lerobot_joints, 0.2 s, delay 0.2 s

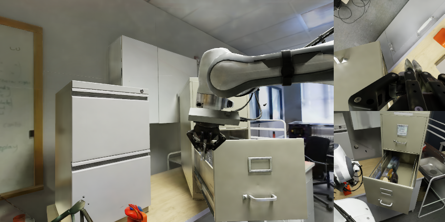R joints -2 -29 15 -116 -1 100 59, 438 103 390, 25 -7 -97, 72 68 13, 2. Camera 45 525 531, 82 -57 3, -57 -82 -2
{"j1.pos": -2.1, "j2.pos": -28.6, "j3.pos": 14.8, "j4.pos": -116.2, "j5.pos": -0.5, "j6.pos": 100.4, "j7.pos": 58.9, "grip.pos": 2}

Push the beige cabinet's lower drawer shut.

{"j1.pos": -1.7, "j2.pos": -36.8, "j3.pos": 10.2, "j4.pos": -122.3, "j5.pos": -2.1, "j6.pos": 99.0, "j7.pos": 47.7, "grip.pos": 2}
